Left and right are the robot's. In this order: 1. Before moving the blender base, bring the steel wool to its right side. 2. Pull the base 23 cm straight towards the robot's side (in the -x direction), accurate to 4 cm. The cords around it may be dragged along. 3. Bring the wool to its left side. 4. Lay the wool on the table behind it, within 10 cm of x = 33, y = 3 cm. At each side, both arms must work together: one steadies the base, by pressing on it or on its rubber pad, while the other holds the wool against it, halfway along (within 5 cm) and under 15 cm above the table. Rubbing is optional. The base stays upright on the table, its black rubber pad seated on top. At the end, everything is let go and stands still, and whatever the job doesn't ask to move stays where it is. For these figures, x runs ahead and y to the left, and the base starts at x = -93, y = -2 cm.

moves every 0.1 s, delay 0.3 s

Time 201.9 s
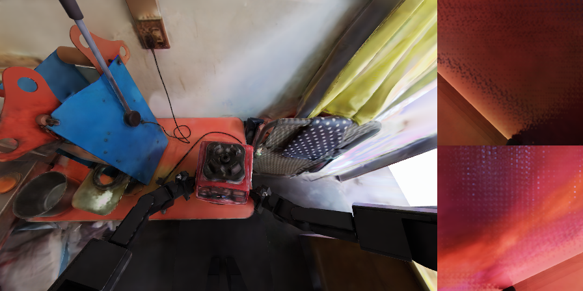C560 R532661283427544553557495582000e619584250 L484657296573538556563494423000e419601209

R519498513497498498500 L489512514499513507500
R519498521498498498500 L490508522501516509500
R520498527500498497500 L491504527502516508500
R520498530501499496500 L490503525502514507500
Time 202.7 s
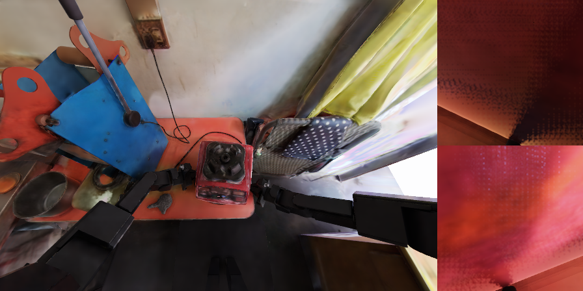C560 R533661289423545544550501586000e620581255 L485661302585543530534498406000e415599232

R503501506 L498503505
R499501506 L500502504
R499500506 L500502504
R499500506 L503501503
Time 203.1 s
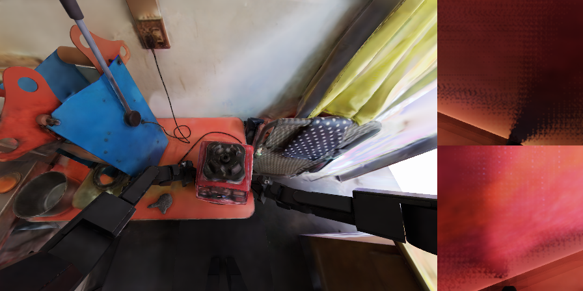C560 R535662291423547544550501586000e620580256 L485662304585546525529499404000e415598237

R498499506 L505501503
R498498506 L504500503
R498498505 L503500502
R498498505 L503500502
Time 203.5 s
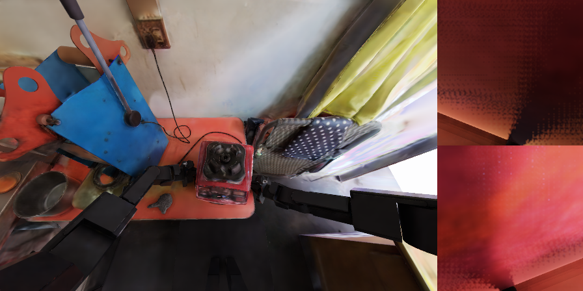C560 R533662291424547544551500586000e619581257 L486663304584547525529499404000e415598237

R498498505 L503500502
R498498505 L503500502
R498498505 L502500502
R498498505 L503500502
R498498505 L503500502
R484488499501498504500 L516489498500501495500
R469478495502495508500 L531479495501504490500
R458471493502494511500 L541471493502505487500
R448464492503494514500 L551465491502506484500
R447464489503494514500 L549464487502506484500
